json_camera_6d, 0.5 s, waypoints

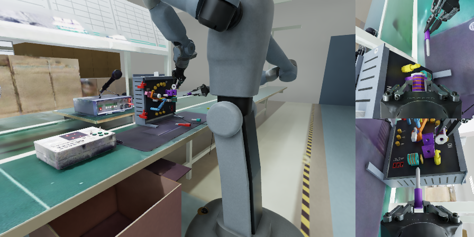R 92 -180 1353, -97 22 12, -23 -97 -11, 18. L -9 -206 1185, -16 51 85, 66 69 -29, 26. Camera 309, 0 -97 -24
{"right": {"position": [0.092, -0.180, 1.353], "rotation": [-0.091, 0.139, -0.986, -0.231, -0.966, -0.115], "gripper": 0.018}, "left": {"position": [-0.009, -0.206, 1.185], "rotation": [0.735, -0.511, 0.446, 0.659, 0.694, -0.289], "gripper": 0.026}}

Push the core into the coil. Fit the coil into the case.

{"right": {"position": [0.051, -0.190, 1.327], "rotation": [-0.076, 0.339, -0.938, 0.162, -0.924, -0.347], "gripper": 0.000}, "left": {"position": [-0.010, -0.207, 1.185], "rotation": [0.735, -0.511, 0.446, 0.658, 0.696, -0.288], "gripper": 0.000}}
